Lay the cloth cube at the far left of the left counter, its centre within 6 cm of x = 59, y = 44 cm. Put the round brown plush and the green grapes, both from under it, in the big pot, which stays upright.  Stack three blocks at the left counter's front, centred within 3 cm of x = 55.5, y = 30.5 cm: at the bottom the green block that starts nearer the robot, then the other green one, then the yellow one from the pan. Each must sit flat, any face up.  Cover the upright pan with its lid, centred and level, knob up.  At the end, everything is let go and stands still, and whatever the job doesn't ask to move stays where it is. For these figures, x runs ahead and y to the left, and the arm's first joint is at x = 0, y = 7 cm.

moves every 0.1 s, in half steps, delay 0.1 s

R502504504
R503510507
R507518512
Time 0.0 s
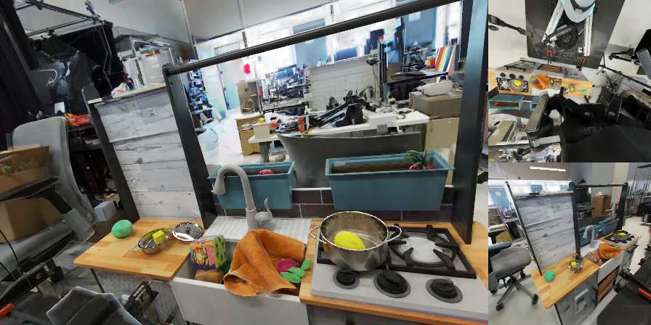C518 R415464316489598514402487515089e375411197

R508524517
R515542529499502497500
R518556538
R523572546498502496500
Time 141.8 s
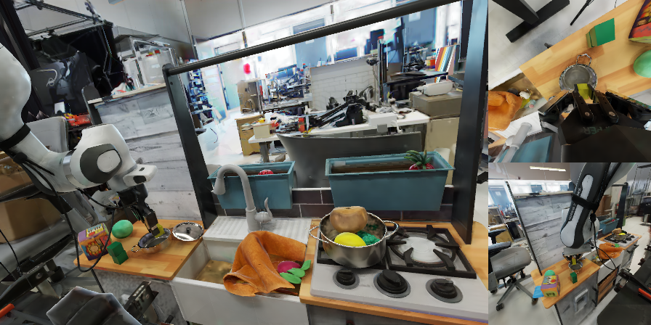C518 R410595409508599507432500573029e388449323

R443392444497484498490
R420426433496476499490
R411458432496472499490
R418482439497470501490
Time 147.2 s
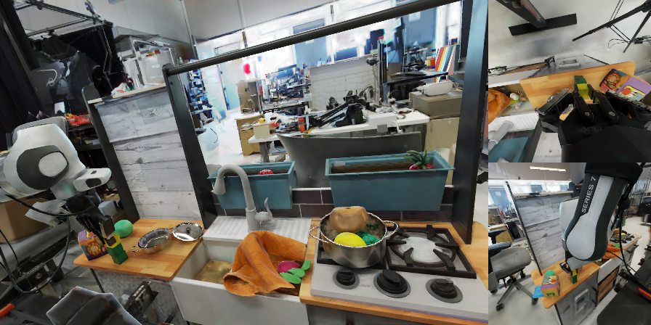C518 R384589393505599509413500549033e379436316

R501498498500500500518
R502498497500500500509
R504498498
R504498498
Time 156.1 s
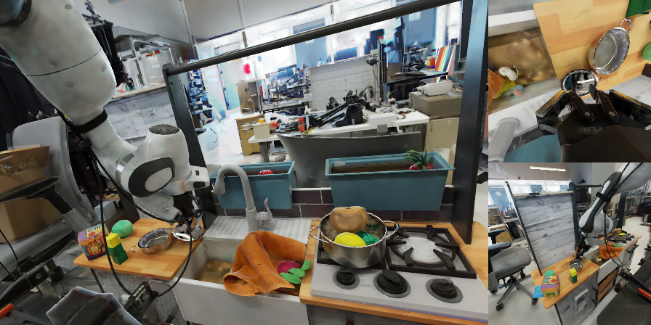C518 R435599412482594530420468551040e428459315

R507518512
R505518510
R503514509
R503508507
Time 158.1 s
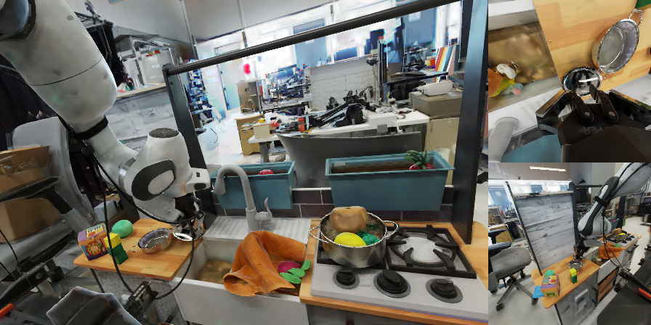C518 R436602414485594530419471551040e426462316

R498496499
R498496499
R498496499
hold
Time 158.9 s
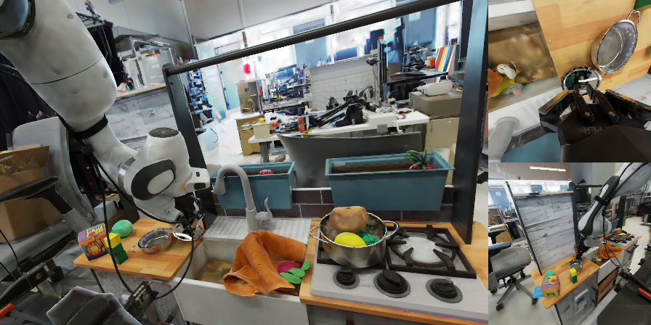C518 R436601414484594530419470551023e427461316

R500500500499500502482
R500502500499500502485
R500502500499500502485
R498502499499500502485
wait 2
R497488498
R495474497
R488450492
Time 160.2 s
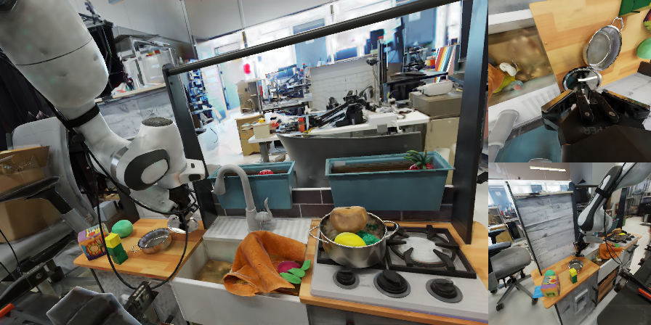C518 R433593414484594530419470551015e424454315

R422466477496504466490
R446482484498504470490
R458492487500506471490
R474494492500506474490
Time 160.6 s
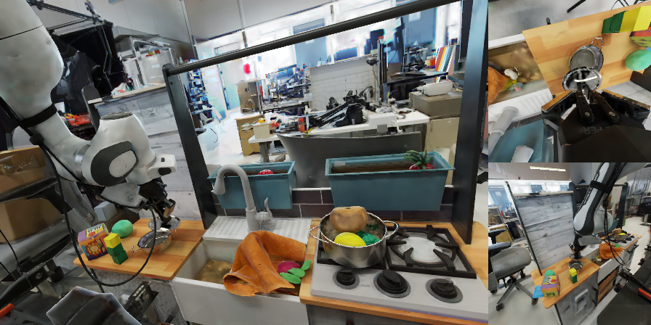C518 R420589411496596527417481552015e409445318

R484492495500506474490
R488490500501504479490
R485488505502502482490
R484488506503502485490
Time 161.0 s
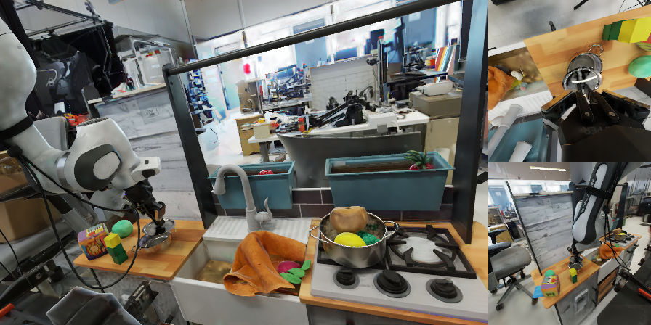C518 R416590409506597525416491554015e396444320

R487488506504502486490
R484490506504502486490
R481490507504502486490
R480492508504502486490
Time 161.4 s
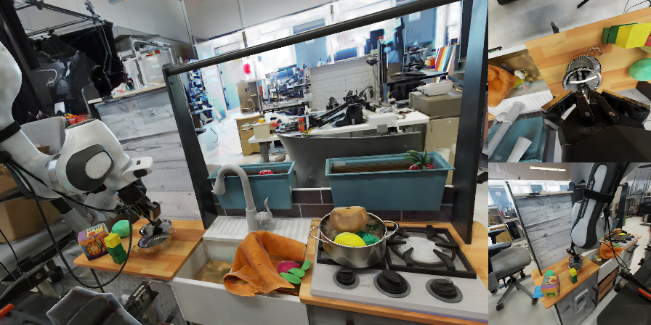C518 R414589408512596524416496554015e389444321

R483492511505502489490
R487494513504500493490
R494496513505500496490
R500498514505500496490
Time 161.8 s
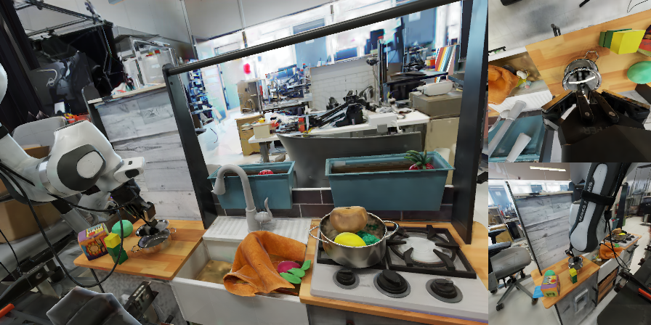C518 R412589407515596524416500555015e383444320

R501498513505500496490
R497498515
R496498514
R495500511
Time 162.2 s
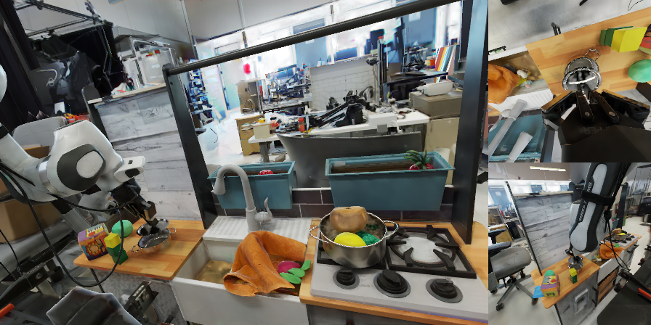C518 R412588408516596525417500555015e383444320

R497502508
R501504506
R504504505
R504502505
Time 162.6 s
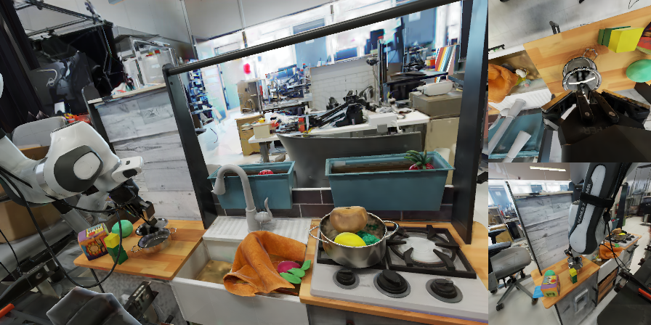C518 R411588408517595526417500555015e381444320

R503500507
R501500506
hold
hold
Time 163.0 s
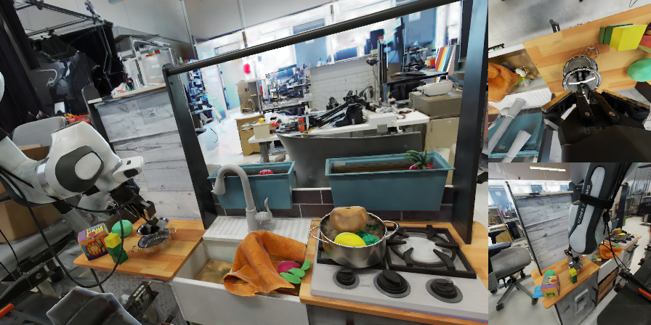C518 R412588409517595526416500555015e381445321

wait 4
R496508495502500501490
R494516491504500498490
R490524489507500497490
R489528488509500497490
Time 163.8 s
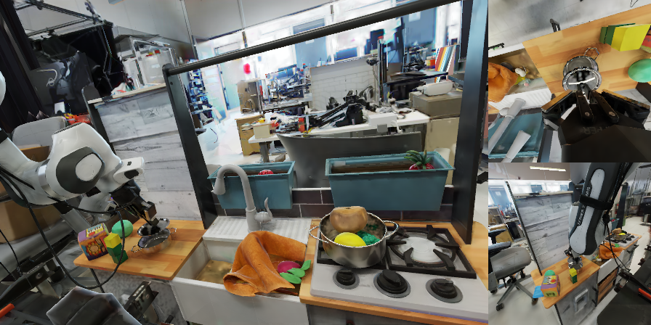C518 R412590409518595527416500555015e381446321

R487528484508500498490
R487522484507500497490
R487516487
R488512490
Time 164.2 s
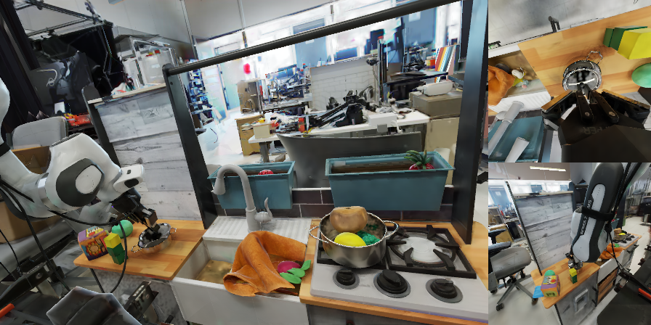C518 R412594408519594530416500554015e380449322

R489512491
R490512493
R490508493
R491504496
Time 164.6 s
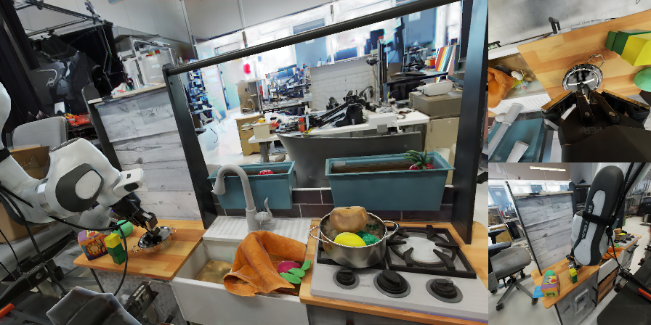C518 R412596407519593530416500554015e380451323

R489502498
R489502498
R489502498
R489502498
R489502498
R492500497
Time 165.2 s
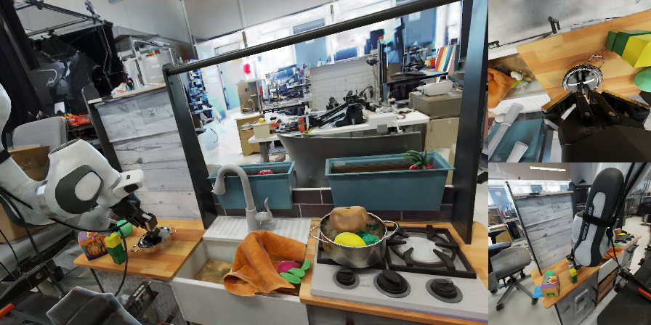C518 R411597407519593531416500554015e380451323

R495500497
R501498496
R503498495
R503498495
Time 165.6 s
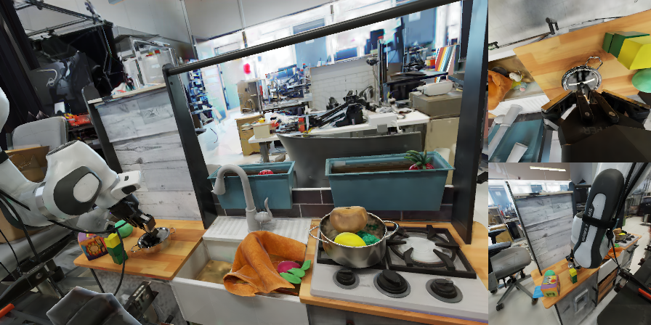C518 R410597407519593531416499554015e379452323

R503498495
R503498495
R503498495
R503498495
R502498497
R502498497
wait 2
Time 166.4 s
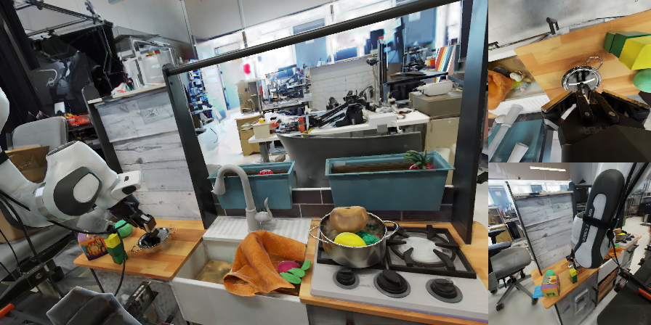C518 R411597407519593531416499555015e379452323

hold
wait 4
R497498501500500500530
R497498501500500500530
R497498501500500500529
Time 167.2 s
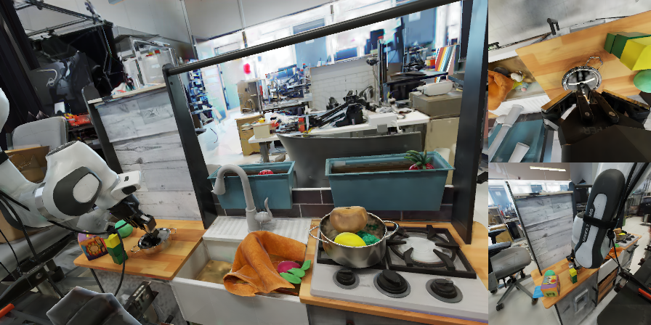C518 R411597407519593531416499555020e379451323

R499498502500500500520
R499498502500500500511
hold
hold
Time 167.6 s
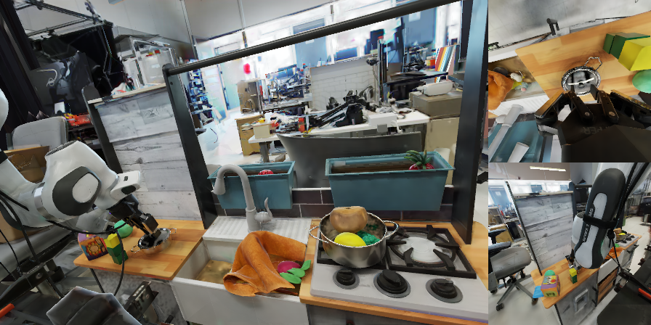C518 R410597407519593531416499554045e379451323

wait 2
R501492498
R501482498
R499464497
R497450493
R495430490
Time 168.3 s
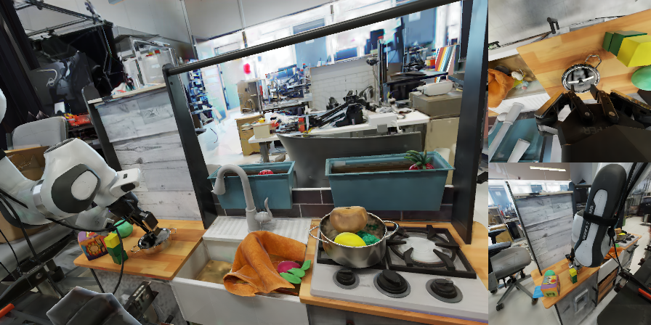C518 R411594407520593532416499555045e379449322

R494416487
R499396483
R503382478
R516372472
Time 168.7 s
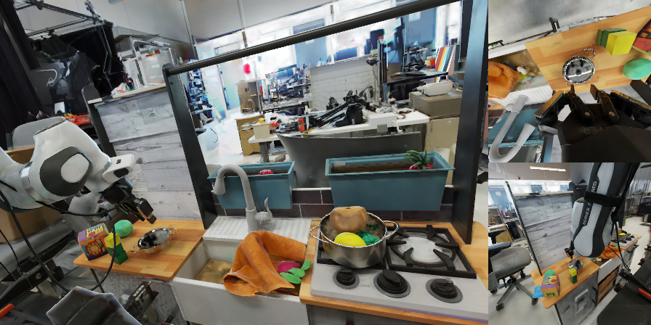C518 R411582407520593532417499555045e378440318

R526368467
R531376468
R531386468
R518422476497494501500
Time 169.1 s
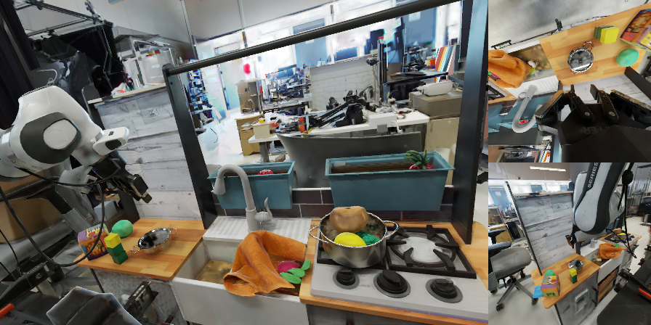C518 R415564404520593532418498557045e378426310

R508456484497494501500
R501482491498494499500
R498498499498492496500
R501500503498492496500
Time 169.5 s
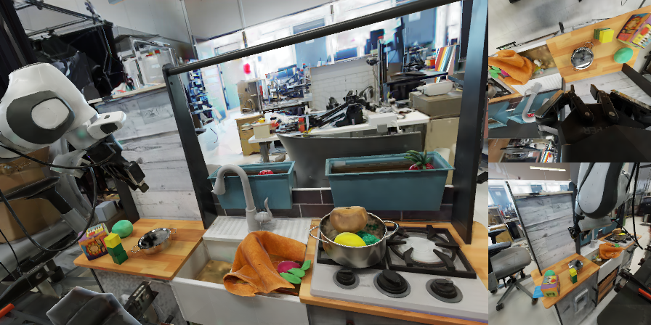C518 R416557401519593531418498557045e380420304

R502498508499492497500
R503498509
R506496509
R506496509
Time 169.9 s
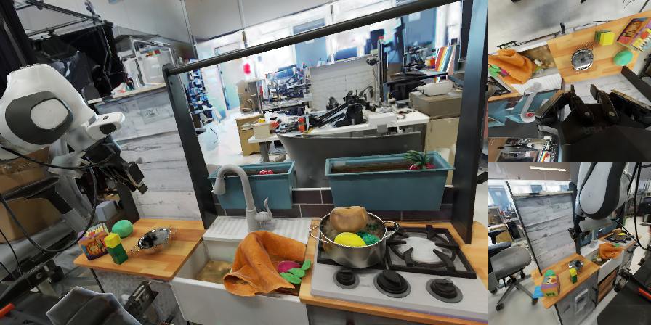C518 R416557400519593530417499555045e380420304

R506498509
R505498508
R503498507
R499500504
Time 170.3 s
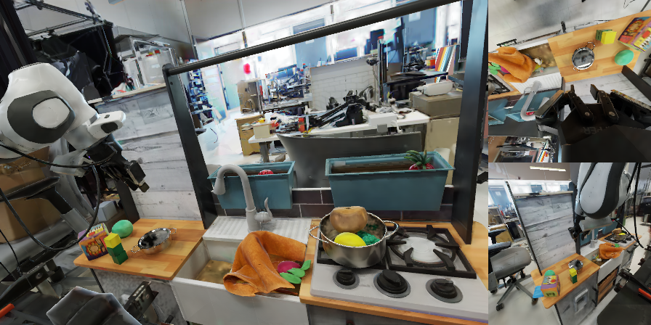C518 R417556401519593531416499554045e380420304

R496502502
R494504501
R494504501
hold
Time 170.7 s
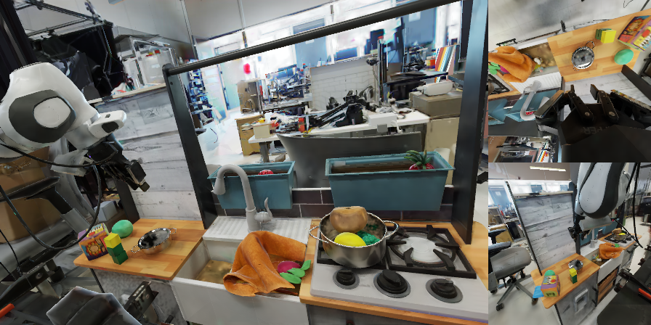C518 R417556402519593531416499554045e381420304

hold
hold
hold
hold
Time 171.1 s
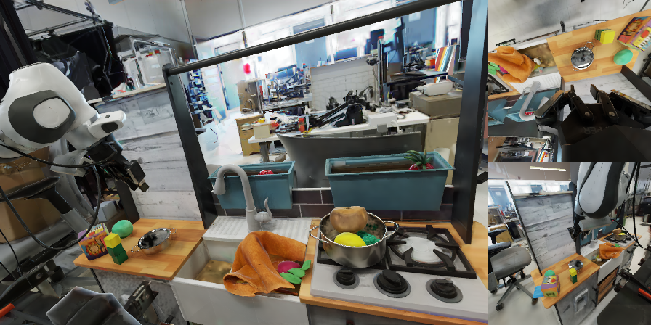C518 R416556402519593531416499554045e381420304

hold
hold
hold
hold
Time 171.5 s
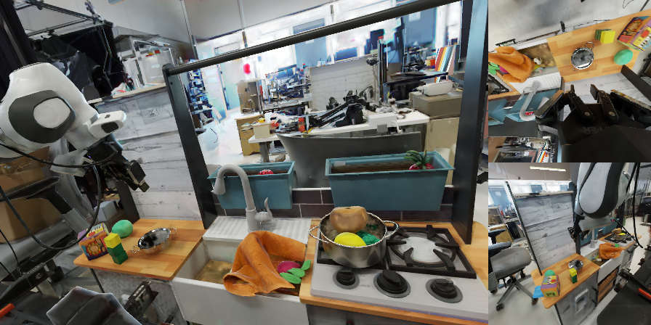C518 R416556402519593531416499554045e381420304

hold
hold
hold
hold
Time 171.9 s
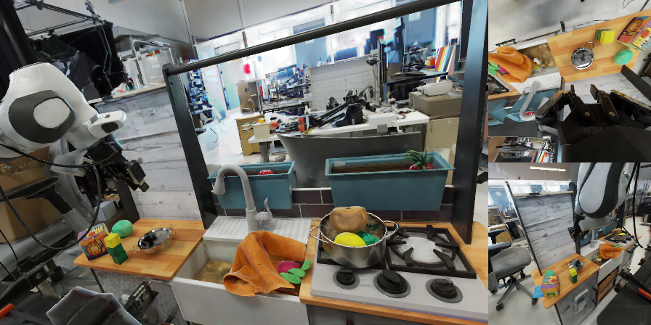C518 R416556402519593531416499554045e381420304

done
